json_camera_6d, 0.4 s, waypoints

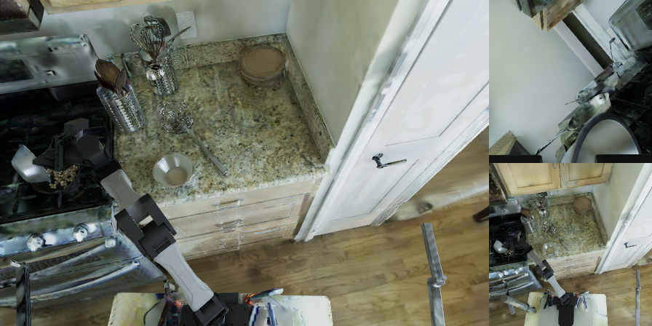R -601 -2 904, -98 -17 -8, -3 -30 95, 5. Camera 966, 0 -52 -86
{"arm": {"position": [-0.601, -0.002, 0.904], "rotation": [0.184, -0.938, -0.294, -0.029, -0.304, 0.952], "gripper": 0.005}}

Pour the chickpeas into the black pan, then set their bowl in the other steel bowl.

{"arm": {"position": [-0.602, -0.001, 0.904], "rotation": [0.175, -0.937, -0.301, -0.015, -0.308, 0.951], "gripper": 0.000}}
